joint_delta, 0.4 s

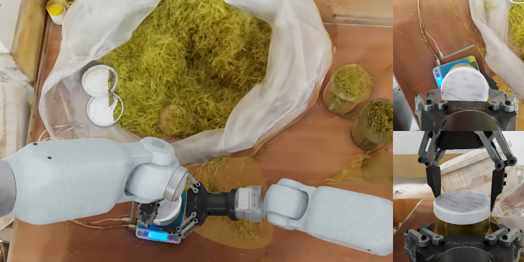R joints -151 -44 79 110 63 25 -17, 314 86 82, -3 96 -27, 100 3 0, 100. L joints 94 75 -68 -122 106 -29 -38, 315 67 130, 0 0 -100, 93 -38 0, 87. Camera 133 -27 1250, 29 3 -96, 10 -100 0

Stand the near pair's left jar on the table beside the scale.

R504515496500498505486501 L500500499502500500500493
